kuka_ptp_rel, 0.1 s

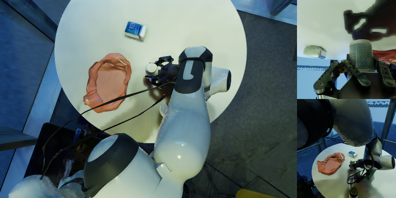R joints -51 49 24 -100 31 112 -139, 554 -117 58, 2 81 -58, -100 1 -2, 56. Camera 315 -186 921, 14 4 -99, 30 -95 0

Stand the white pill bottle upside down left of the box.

PTP_REL {A1 -0.04, A2 -0.34, A3 0.05, A4 0.09, A5 -0.04, A6 -0.50, A7 0.16}
GRIP(37.2)
